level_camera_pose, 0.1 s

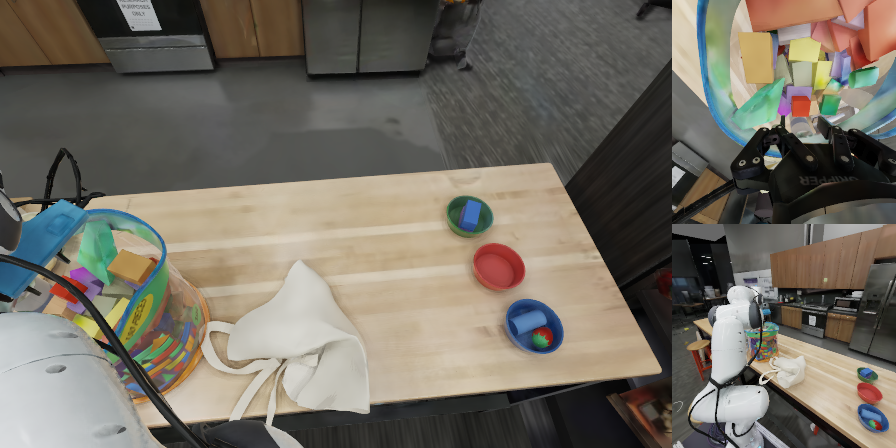R -488 563 253, -12 99 4, -36 -1 -93, 60. Camera 826, 0 85 53, 100 0 0
R378641313488599504464499407060

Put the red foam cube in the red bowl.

R380645312486599505464499407060
